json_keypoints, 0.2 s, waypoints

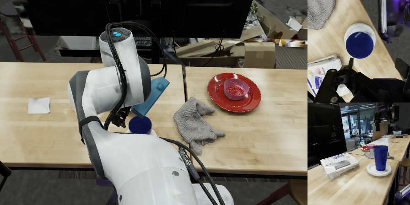R 190 261 248, 7 -1 -100, -99 16 -7, 88. Camera -212 1 908, 58 25 -78, 41 -91 0
{"arm": {"points": [182.0, 261.5, 368.2, 243.2, 252.1, 252.2, 137.1, 269.1, 244.8]}}

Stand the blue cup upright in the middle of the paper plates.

{"arm": {"points": [182.0, 263.6, 367.0, 243.6, 253.4, 251.2, 137.0, 269.7, 243.5]}}
